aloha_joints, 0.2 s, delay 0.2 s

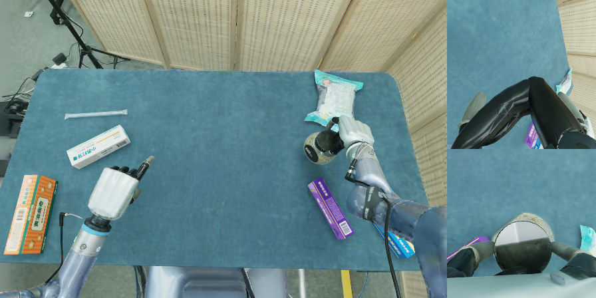R joints 82 -63 -26 -88 -2 36 2, 520 -327 156, 2 37 -93, 99 -15 -4, 63, tips -8 89 121, -24 145 136, -25 77 86, -40 78 73, -56 70 69. L joints -30 -84 -3 -101 87 87 44, 393 165 218, 52 -42 -74, 59 -44 67, 96, tips 11 69 133, 25 153 141, 32 71 98, 44 75 81, 57 70 67. Camera 233 -34 850, 35 0 -94, 2 -100 0
[-0.515, -1.468, -0.061, -1.764, 1.527, 1.518, 0.760, 0.94, 0.011, 0.069, 0.133, 0.025, 0.153, 0.141, 0.032, 0.071, 0.098, 0.044, 0.075, 0.081, 0.057, 0.070, 0.067, 1.438, -1.105, -0.451, -1.529, -0.039, 0.632, 0.038, 0.61, -0.008, 0.089, 0.121, -0.024, 0.145, 0.136, -0.025, 0.077, 0.086, -0.040, 0.078, 0.073, -0.056, 0.070, 0.069]

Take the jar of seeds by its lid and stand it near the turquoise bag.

[-0.515, -1.468, -0.061, -1.763, 1.529, 1.518, 0.758, 1.00, 0.011, 0.069, 0.133, 0.025, 0.153, 0.141, 0.032, 0.071, 0.098, 0.044, 0.075, 0.081, 0.057, 0.070, 0.067, 1.319, -1.277, -0.467, -1.318, 0.010, 0.659, 0.057, 0.17, -0.008, 0.089, 0.121, -0.024, 0.145, 0.136, -0.025, 0.077, 0.086, -0.040, 0.078, 0.073, -0.056, 0.070, 0.069]
